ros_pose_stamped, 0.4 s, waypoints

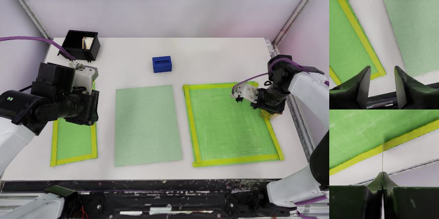R 314 -398 77, 11 -14 -98, 93 -33 15, 0. L 258 237 170, 50 -12 -86, -25 -97 0, 35. Camera 3 8 709, 45 -1 -89, -1 -100 1
right_pose: {position: {x: 0.3136, y: -0.3983, z: 0.0772}, orientation: {x: 0.816, y: 0.572, z: 0.004, w: 0.087}}
right_gripper: {position: 0.0005}
left_pose: {position: {x: 0.2579, y: 0.2370, z: 0.1696}, orientation: {x: 0.957, y: -0.121, z: 0.264, w: 0.032}}
left_gripper: {position: 0.0352}

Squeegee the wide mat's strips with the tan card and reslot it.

right_pose: {position: {x: 0.2490, y: -0.3982, z: 0.0777}, orientation: {x: 0.815, y: 0.575, z: 0.005, w: 0.080}}
right_gripper: {position: 0.0000}
left_pose: {position: {x: 0.2578, y: 0.2370, z: 0.1697}, orientation: {x: 0.957, y: -0.121, z: 0.263, w: 0.032}}
left_gripper: {position: 0.0361}
